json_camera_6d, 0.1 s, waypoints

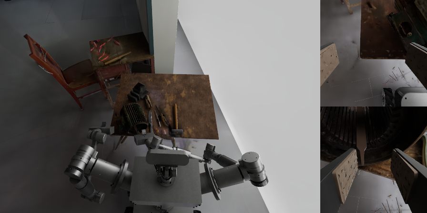R -150 207 1313, -35 -23 91, 93 -10 34, 38. L -399 165 1266, 3 0 100, 100 2 -3, 78. Camera 1288, -1 -57 -82
{"right": {"position": [-0.150, 0.207, 1.313], "rotation": [-0.013, -0.968, -0.249, 0.935, -0.100, 0.341], "gripper": 0.038}, "left": {"position": [-0.399, 0.165, 1.266], "rotation": [0.016, -1.000, -0.003, 0.999, 0.017, -0.031], "gripper": 0.078}}

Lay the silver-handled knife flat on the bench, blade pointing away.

{"right": {"position": [-0.144, 0.206, 1.304], "rotation": [-0.022, -0.972, -0.232, 0.960, -0.085, 0.265], "gripper": 0.040}, "left": {"position": [-0.399, 0.165, 1.267], "rotation": [0.018, -1.000, -0.004, 0.999, 0.018, -0.031], "gripper": 0.078}}
